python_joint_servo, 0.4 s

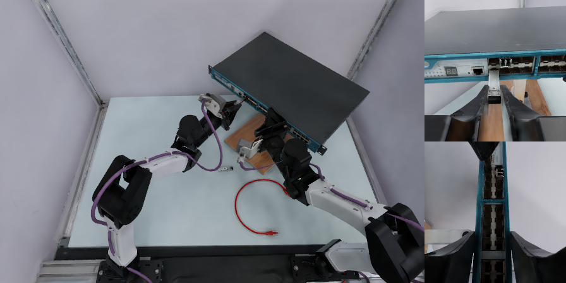R joints 29 77 39 40 7 -90, 398 -146 292, 92 38 4, -4 -3 100, 42. L joints -34 111 69 58 14 0, 455 -48 292, 64 -72 27, -73 -67 -7, 13. Camera -124 20 925, 56 2 -83, -2 -100 -3
right.servo_j([0.504, 1.346, 0.673, 0.705, 0.122, -1.564])
right.gripper.move(0.042)
left.servo_j([-0.600, 1.946, 1.210, 1.012, 0.246, 0.002])
left.gripper.move(0.013)

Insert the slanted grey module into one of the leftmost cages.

right.servo_j([0.495, 1.350, 0.685, 0.693, 0.114, -1.555])
right.gripper.move(0.035)
left.servo_j([-0.606, 1.997, 1.242, 1.067, 0.231, -0.010])
left.gripper.move(0.000)
